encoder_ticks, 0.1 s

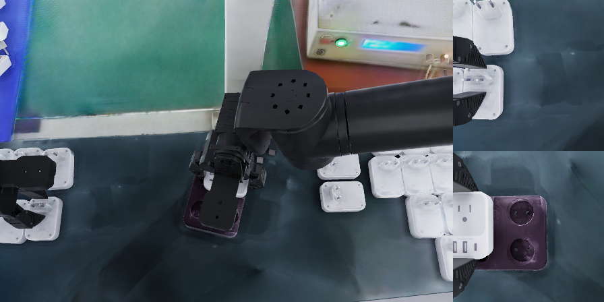R joints -93 -28 113 -110 2 11 69, 353 -4 51, 0 0 -100, 26 96 0, 82. L joints 115 91 96 -131 1 43 -67, 310 367 45, 0 0 -100, -100 0 0, 33. Camera 168 3 757, 32 -1 -95, -3 -100 0
991,1734,3335,792,2068,2171,2837,82,3361,3083,3139,559,2057,2539,1291,33

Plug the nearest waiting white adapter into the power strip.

994,1737,3337,797,2070,2167,2835,41,3363,3087,3137,564,2057,2538,1296,32
